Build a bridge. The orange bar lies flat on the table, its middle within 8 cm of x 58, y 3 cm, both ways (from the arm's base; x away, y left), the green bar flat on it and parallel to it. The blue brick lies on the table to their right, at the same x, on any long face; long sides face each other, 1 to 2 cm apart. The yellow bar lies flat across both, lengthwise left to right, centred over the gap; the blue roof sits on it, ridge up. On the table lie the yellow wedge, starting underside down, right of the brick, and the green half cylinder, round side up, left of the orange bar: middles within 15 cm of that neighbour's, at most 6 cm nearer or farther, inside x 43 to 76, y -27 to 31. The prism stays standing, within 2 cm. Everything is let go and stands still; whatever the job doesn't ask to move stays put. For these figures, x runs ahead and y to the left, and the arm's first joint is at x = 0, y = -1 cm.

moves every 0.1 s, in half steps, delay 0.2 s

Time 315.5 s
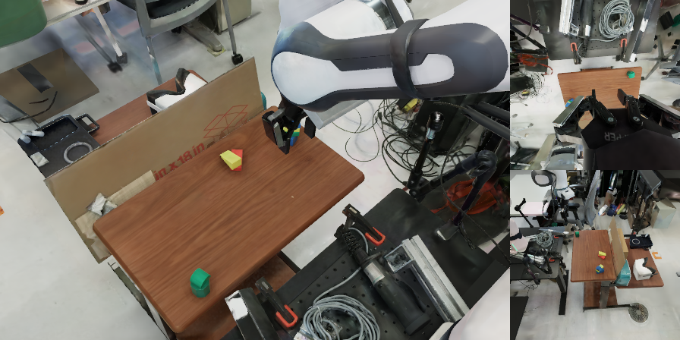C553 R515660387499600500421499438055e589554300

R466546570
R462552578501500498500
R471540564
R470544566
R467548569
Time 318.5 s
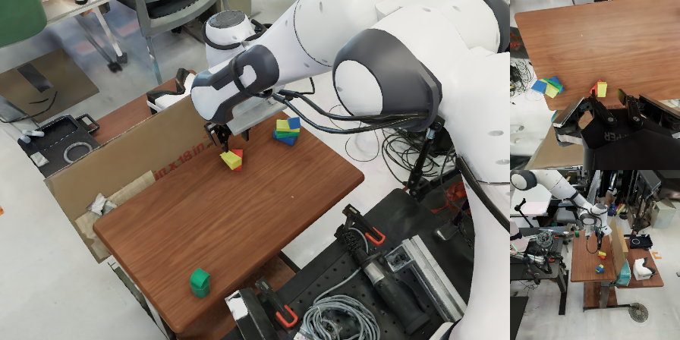C553 R486720435502600500420501440055e545587356

R490530518
R490528515
R491526514
R491524514
R491524514
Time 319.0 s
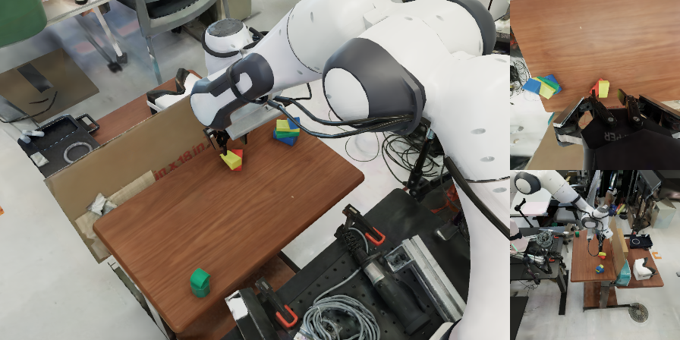C553 R485724437501600500420501440055e543592358

R493522512
R492518509
R492512509
R494508508
R494504508
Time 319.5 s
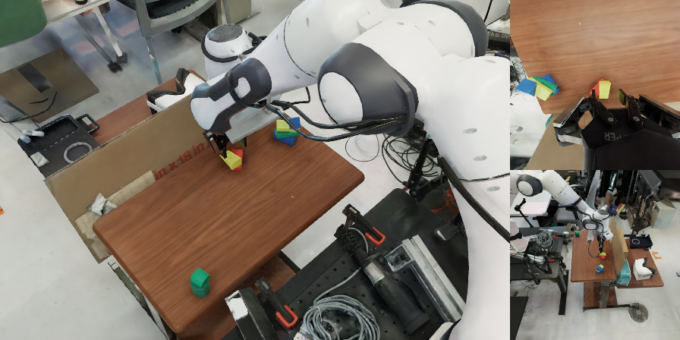C553 R485728437501600500420501440055e542594359

R494504508
R494504508
R495504506
R499504504
hold
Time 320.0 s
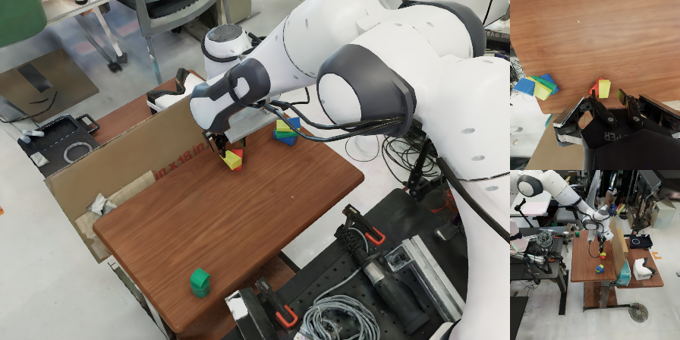C553 R484728438500600500419500441055e542595360

hold
hold
hold
hold
hold
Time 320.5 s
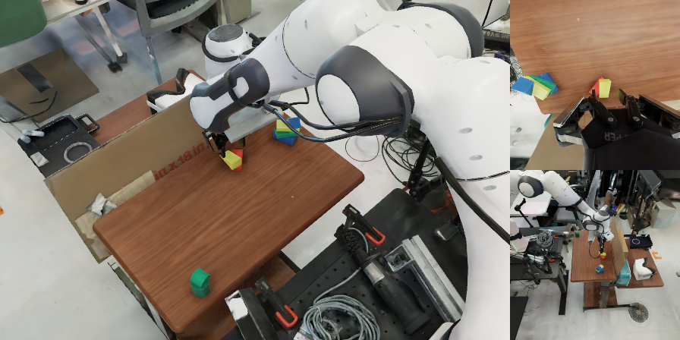C553 R484728439500600500419500441055e542596360

R497516500
R496528502500498500500
R493538505
R492534506
R493530505
R495526503
R496522502
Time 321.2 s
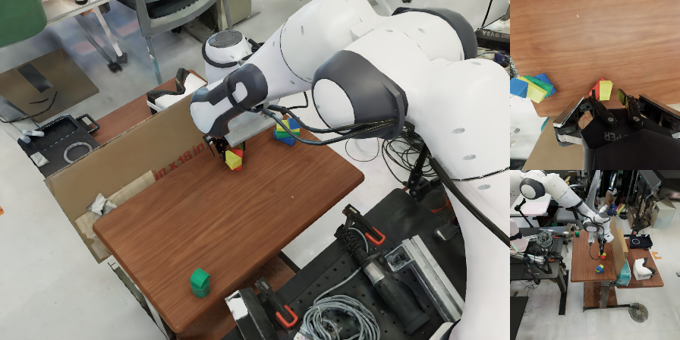C553 R484733439501600500420500440055e541598361

R496522502
R496520502
R497520500
R498518499
R498514499
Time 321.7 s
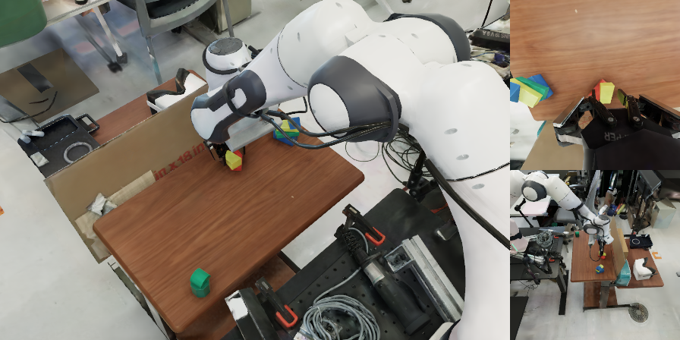C553 R484737439501600500420500440055e540601362

R497508500
R497504500
R496502502
R496500502
R496502502
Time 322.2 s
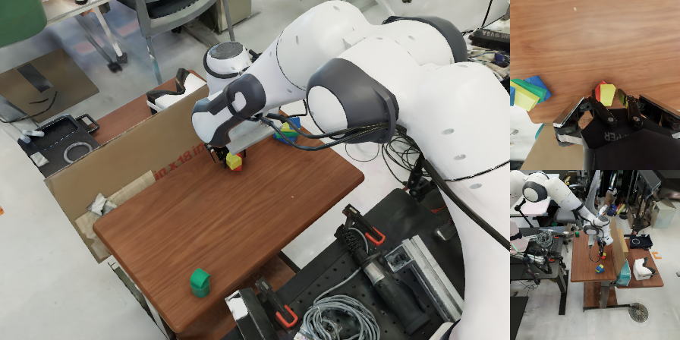C553 R484738438500600500420500440055e540602363

hold
hold
hold
hold
hold
hold
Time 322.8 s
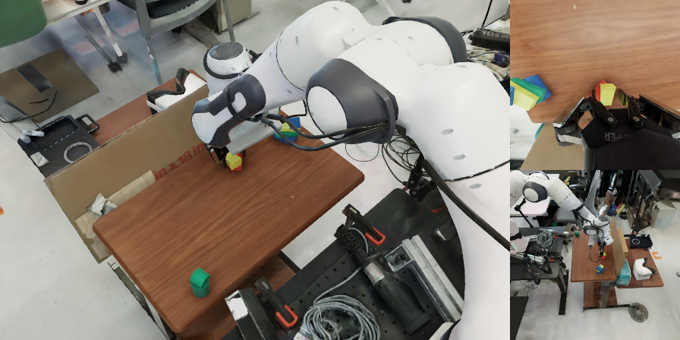C553 R483739439500600500420500440055e540602363

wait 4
R501500498500498500460
R501500498500498500460
R501500498500498500460
R501500498500500500460
R503498500500500500466
R503498500500500500471
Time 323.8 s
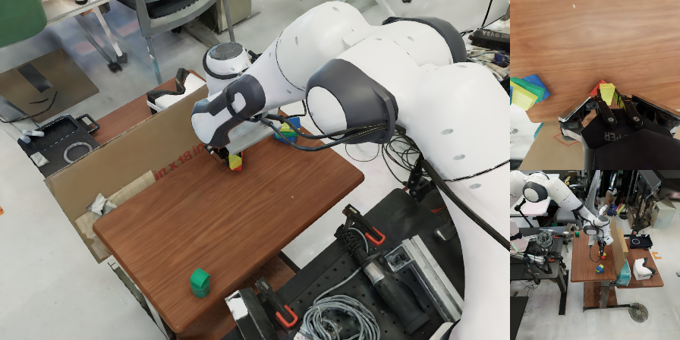C553 R483739438500600500420500440029e540602363

R503490500500500500471
R501480498500500500471
R501464498
R501450498
R503454497
R506464492
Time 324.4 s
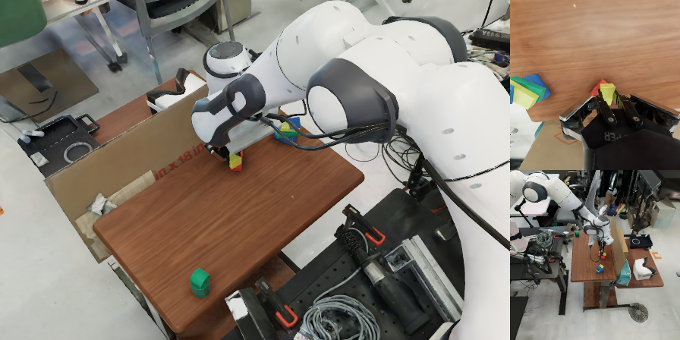C553 R483737439499600501420500440029e540601363

R510476485
R512484482495500496490
R511488483
R509490489
R505492494
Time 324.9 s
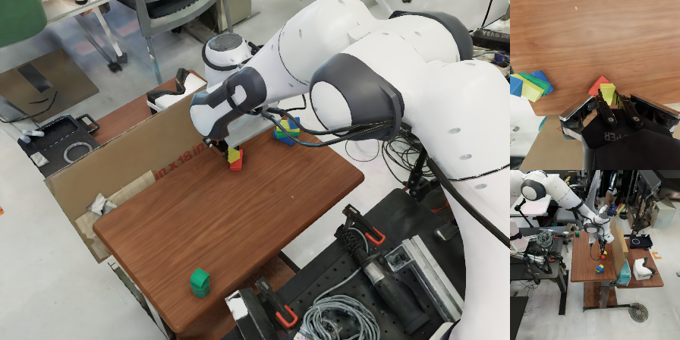C553 R483733439500600500420500440029e541599362

R503496497
hold
hold
R497504503
R497502503
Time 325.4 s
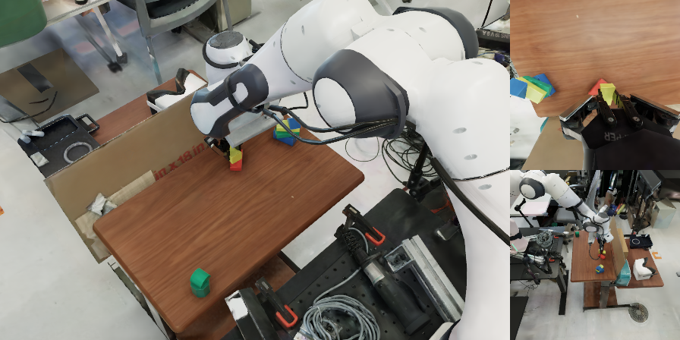C553 R484732438500600500420500440029e541597361

R497502503
R497502503
R497502503
R497502503
R497502503
R526496503500512500490
R553492502501526498490
R580498500500540500490
R596504496502546501490
R583506493502542501490
R574512491503538503490
R560514490503536503490
